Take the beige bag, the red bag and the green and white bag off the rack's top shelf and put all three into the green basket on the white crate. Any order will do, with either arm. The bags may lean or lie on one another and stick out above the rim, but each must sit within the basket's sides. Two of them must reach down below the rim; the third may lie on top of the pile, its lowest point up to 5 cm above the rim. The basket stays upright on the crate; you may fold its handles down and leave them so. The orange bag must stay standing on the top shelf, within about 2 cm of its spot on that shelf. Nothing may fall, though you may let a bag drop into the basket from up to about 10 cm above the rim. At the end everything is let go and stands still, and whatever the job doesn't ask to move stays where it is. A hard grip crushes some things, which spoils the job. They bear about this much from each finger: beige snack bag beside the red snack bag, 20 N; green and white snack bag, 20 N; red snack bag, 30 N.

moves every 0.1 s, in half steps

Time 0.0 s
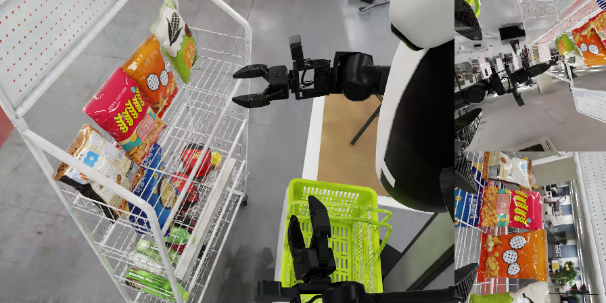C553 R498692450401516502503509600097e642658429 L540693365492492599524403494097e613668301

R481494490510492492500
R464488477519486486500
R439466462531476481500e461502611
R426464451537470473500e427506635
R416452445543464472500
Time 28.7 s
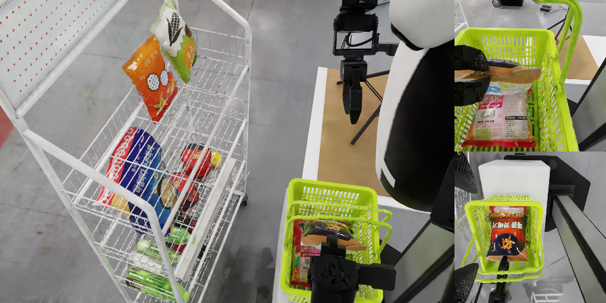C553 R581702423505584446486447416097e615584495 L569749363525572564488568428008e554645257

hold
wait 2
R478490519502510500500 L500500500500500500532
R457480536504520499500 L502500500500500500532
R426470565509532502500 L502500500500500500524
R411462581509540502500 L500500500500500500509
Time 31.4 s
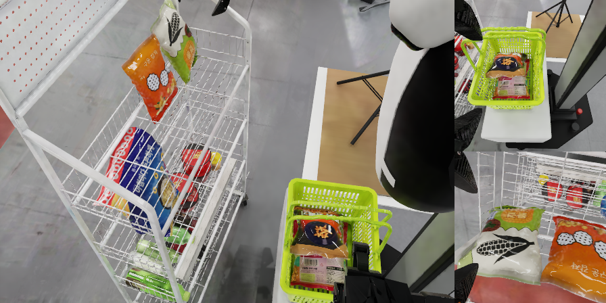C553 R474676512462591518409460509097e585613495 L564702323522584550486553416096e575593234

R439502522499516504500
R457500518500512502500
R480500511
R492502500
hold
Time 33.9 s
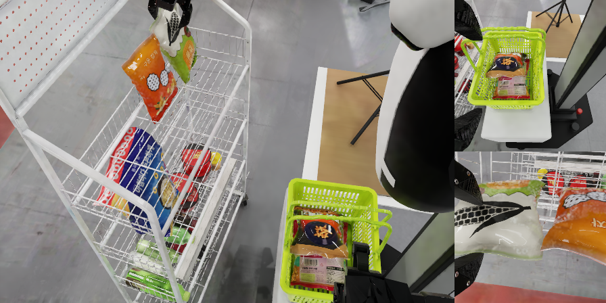C553 R454690518472594519406469515068e552619477 L564702323522584550486553416096e575593234

R500500500500500500488
R500500500500500500488
R502502500500500500488
R502502500500500500488
R502504500500500500488
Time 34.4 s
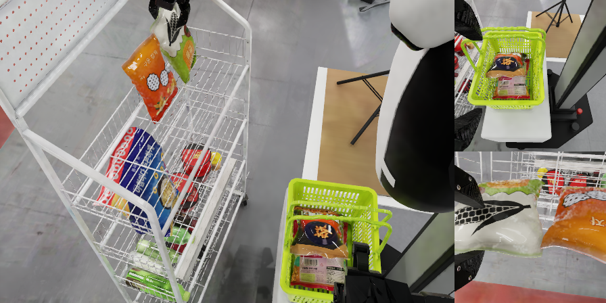C553 R453689517472594519406469515060e552619477 L564702323522584550486553416096e575593234

R502504502500500500488
R502504502500500500494
R502506502500500500494
R502506500500500500494
R502504500500500500504
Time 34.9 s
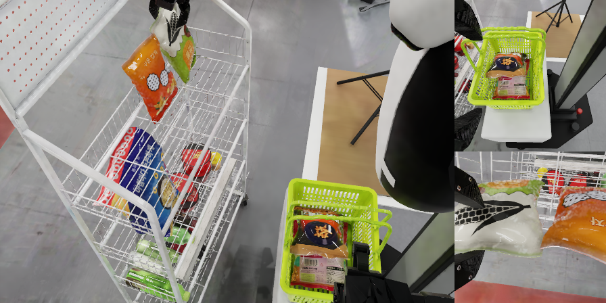C553 R453689517472594519406469515059e553619478 L564702323522584550486553416096e575593234

R502504502
R502506502
R508500498500500498500
R511494495499500496500
R513490493
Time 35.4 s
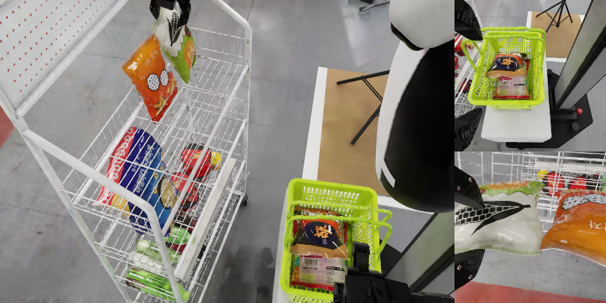C553 R454688517473594519406470515059e553619478 L564702323522584550486553416096e575593234

R513488495499502496500
R513486495499502496500
R511486494499500496504
R511484494499500496500
R513484493497500497504
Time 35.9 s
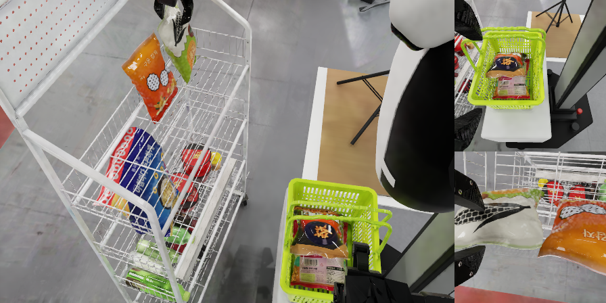C553 R458685515477596518405475516052e556618480 L564702323522584550486553416096e575593234

R515484493497500497500
R519484492499500496504
R520486489499500496500
R520486489499500494504
R524486489499500494504
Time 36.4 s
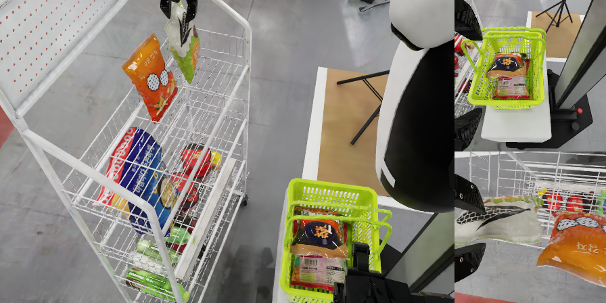C553 R464682513482597517403480516045e559618483 L564702323522584550486553416096e575593234

R524488487499500494500
R528492488498500492504
R530494485498500492500
R532496487498500492504
R528498486498500492504
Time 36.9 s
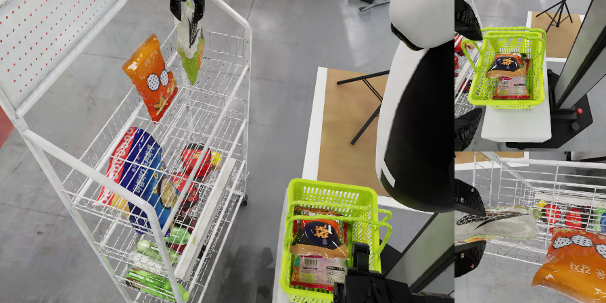C553 R471681509490598516402487516037e563618485 L564702323522584550486553416096e575593234

R522498489
R514498491499500496504
R507496496
R500494498500500500504
R500492500500500500504
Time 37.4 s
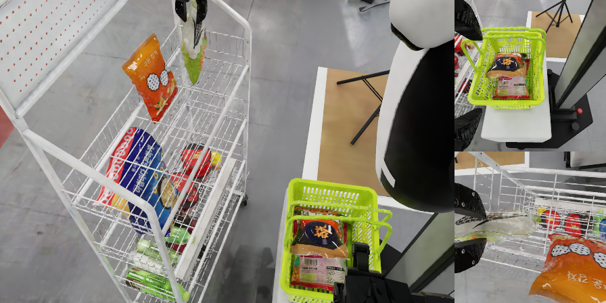C553 R474680508492598516402490516029e564618486 L564702323522584550486553416096e575593234

R500490500e504482507
R498482500500500502504e504478509
R499476504
R498484500500500500504
R500494500498500500504
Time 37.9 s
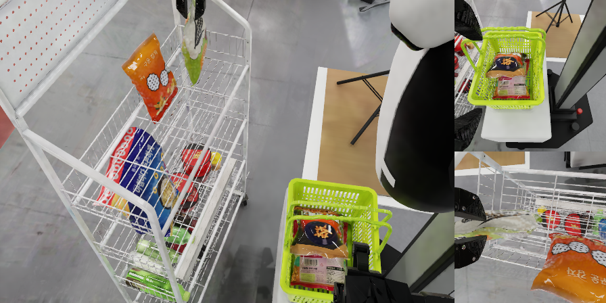C553 R474677508492598516402490516022e564615487 L564702323522584550486553416096e575593234

hold
R500498500500500500504
hold
R498498500500500500504
R500498500500500500504
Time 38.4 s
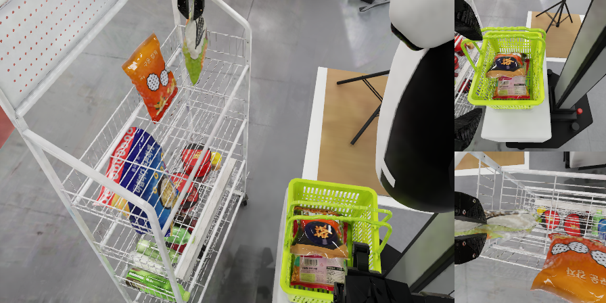C553 R474677508492598515402490516015e564615487 L564702323522584550486553416096e575593234

hold
R500500500500500500504
hold
hold
R511486494
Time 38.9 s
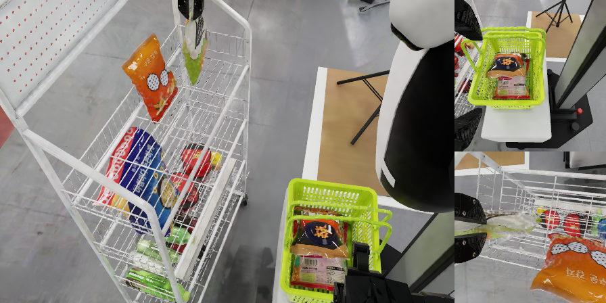C553 R475676507492599515402490516013e566614488 L564702323522584550486553416096e575593234

R524474487
R545462472498496502500
R563460460498492502500
R581468449498490502500
R593480439499488504500
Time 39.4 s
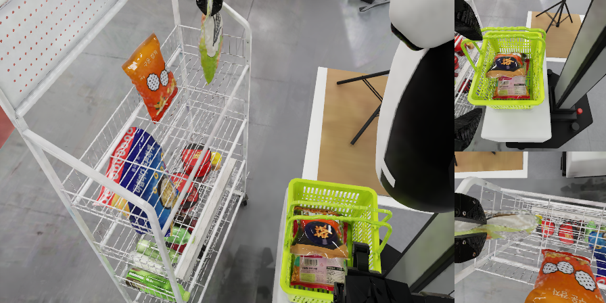C553 R490668499490599514402488513013e582608494 L564702323522584550486553416096e575593234

R604492434499484504500
R613500428498482502500
R611506427497480505500
R606512424497476505500
R603522418495468505500
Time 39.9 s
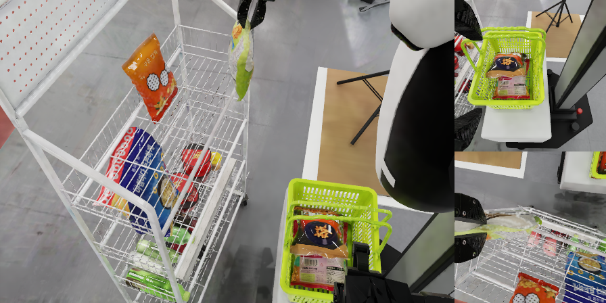C553 R514667483483598509402483499013e607588497 L564702323522584550486553416096e575593234

R598532407493460508500
R591542400492456510500
R581548394488452511500
R581552392488448511500
R583554392488448511500
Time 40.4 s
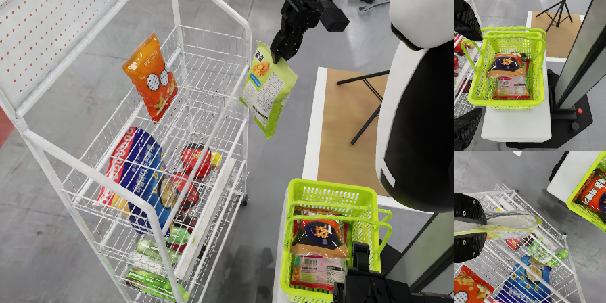C553 R535678455469594490416467456013e622571490 L564702323522584550486553416096e575593234

R583554392486448509500
R582552396488450509500
R584550408488452511500e482488502
R591550412486450511500e477494505
R602552435488452509500
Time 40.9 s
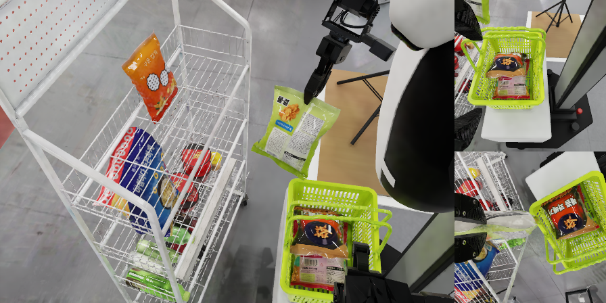C553 R555691432467588465452452427013e620568490 L564702323522584550486553416096e575593234

R606550444487456507500
R606548462489458506500
R606546471489460506500
R584538484493470506500
R563528486495480503500
